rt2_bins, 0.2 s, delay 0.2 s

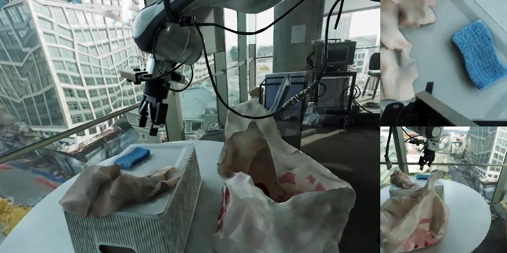R 749 223 256, 6 39 -92, 100 -3 6, 89. Camera 168 424 470, 80 -50 -34, -56 -82 -11

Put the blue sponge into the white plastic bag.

0 133 130 127 131 128 128 0
